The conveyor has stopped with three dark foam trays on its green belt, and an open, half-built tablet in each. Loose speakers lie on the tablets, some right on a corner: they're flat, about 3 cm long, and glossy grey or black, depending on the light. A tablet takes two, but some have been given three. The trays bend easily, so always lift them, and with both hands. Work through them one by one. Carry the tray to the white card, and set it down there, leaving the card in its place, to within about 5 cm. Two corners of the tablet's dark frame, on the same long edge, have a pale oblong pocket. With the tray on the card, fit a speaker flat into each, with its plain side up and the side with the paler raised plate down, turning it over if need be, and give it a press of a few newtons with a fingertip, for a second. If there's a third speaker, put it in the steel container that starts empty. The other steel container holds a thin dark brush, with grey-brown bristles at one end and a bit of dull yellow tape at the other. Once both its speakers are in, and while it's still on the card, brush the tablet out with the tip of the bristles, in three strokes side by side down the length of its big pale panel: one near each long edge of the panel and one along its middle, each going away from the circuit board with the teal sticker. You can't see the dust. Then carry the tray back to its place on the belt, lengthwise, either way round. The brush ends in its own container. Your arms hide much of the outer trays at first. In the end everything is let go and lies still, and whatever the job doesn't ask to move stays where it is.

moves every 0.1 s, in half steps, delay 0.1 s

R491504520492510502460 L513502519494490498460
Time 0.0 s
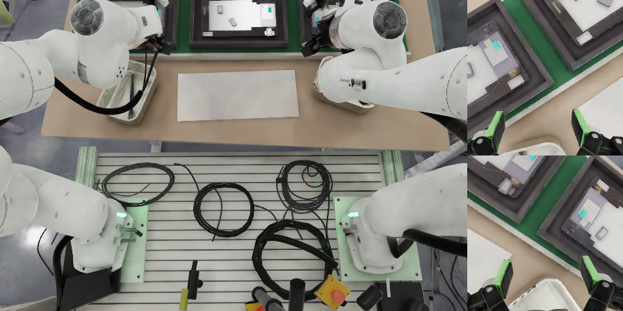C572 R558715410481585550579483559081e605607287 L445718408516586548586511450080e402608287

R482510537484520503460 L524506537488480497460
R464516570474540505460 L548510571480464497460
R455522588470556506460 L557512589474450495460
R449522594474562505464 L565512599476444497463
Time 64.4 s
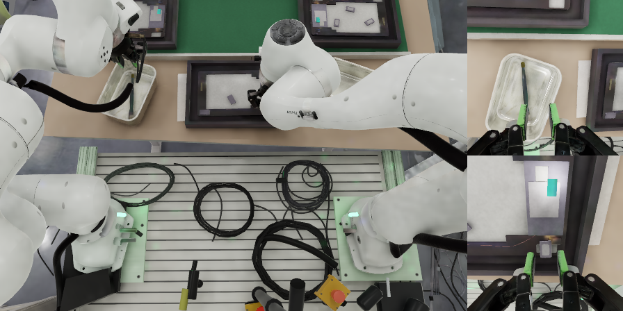C572 R527734362500600499600500508027e598607290 L431707382500599517600500502026e409614256

R498516506
R498516506
R498512506
R500508504
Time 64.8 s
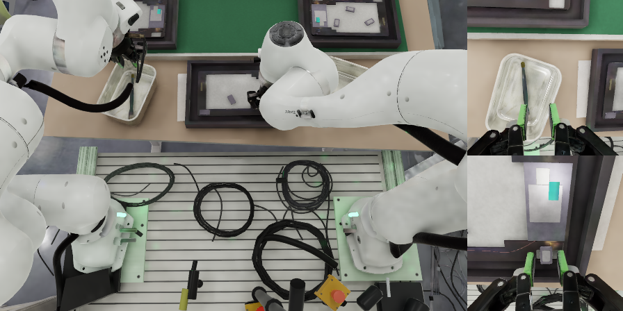C572 R526736363500600499600500509027e597608292 L431707382500599517600500502026e409614256

R500504504
hold
hold
R500500502502500498474
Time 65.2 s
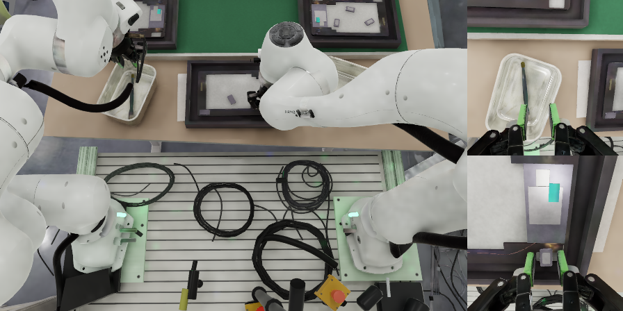C572 R526737363500600499600500509027e597608292 L431707382500599517600500502026e409614256

R500500502502500498474
R498500500502500500477
R498498502500500500485
R502482500500500500485
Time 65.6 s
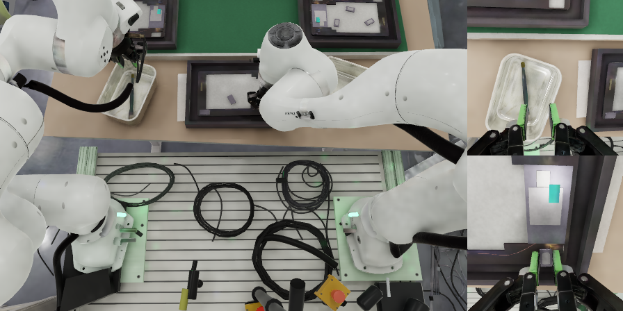C572 R526737363500600500600500509015e598608291 L431707382500599517600500502026e409614256

R504464500500500500485
R538444510
R569438518
R603452529
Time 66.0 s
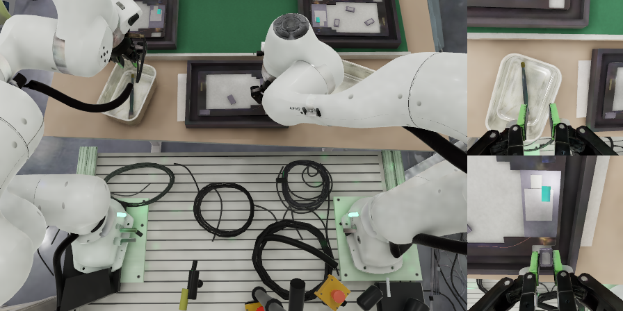C572 R533727366500600500600500508015e602607286 L431707382500599517600500502026e409614256

R611466530
R616486534
R618494536
R618500536
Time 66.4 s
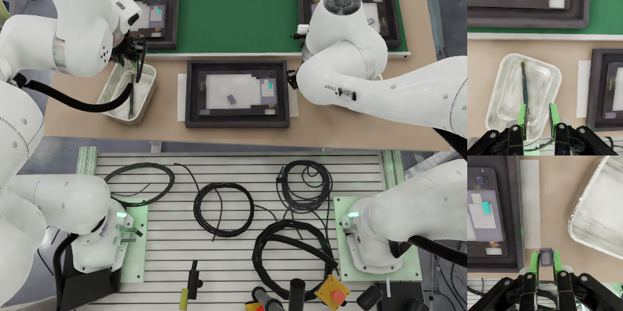C572 R557723373500600500600500508015e608608277 L431707382500599517600500502026e409614256

R620498536
R616500534
R613506532
R575540520
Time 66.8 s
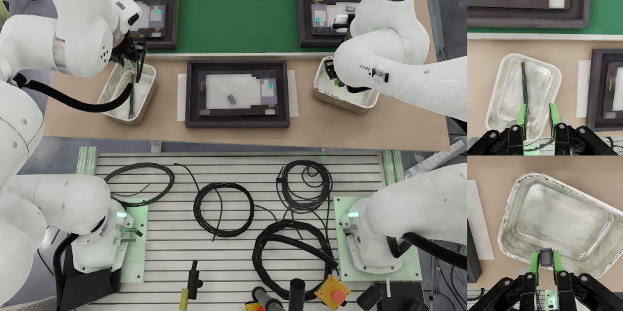C572 R582723381500600500600500508015e610608277 L431707382500599517600500502026e409614256

R543570512
R512578503
R506558504
R500530502
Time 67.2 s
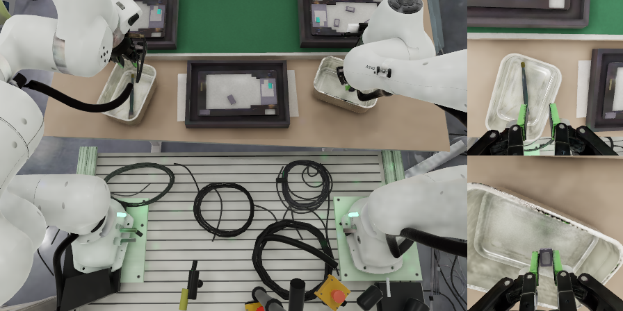C572 R587737382500600500600500508015e609607284 L431707382500599517600500502026e409614256

R498524500
R498512500
hold
hold
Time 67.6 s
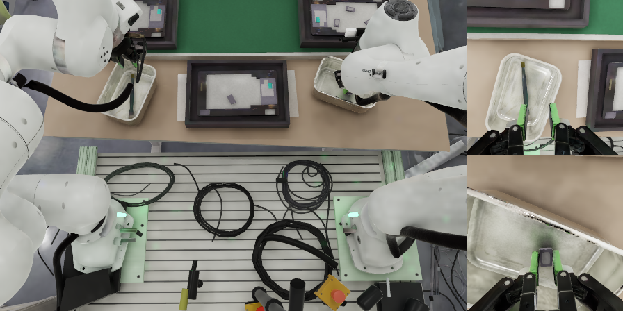C572 R587740382500600500600500508015e608607287 L431707382500599517600500502026e409614256

hold
hold
hold
hold
R500496500500500500514
